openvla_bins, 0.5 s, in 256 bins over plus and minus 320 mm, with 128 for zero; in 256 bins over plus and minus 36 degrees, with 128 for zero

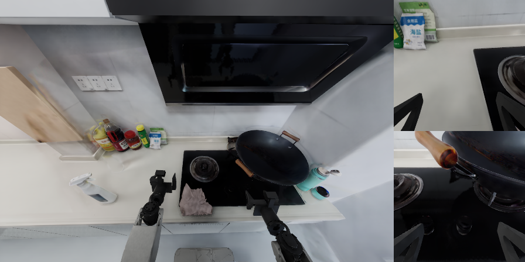R 304 320 567, -1 -35 94, 100 -1 0, 89. L -174 255 641, 5 -36 93, 100 5 -3, 89. Base. Camera 756, 0 -74 -67

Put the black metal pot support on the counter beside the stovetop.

128 128 128 128 128 128 253 156 116 147 129 176 169 254 128 128 128
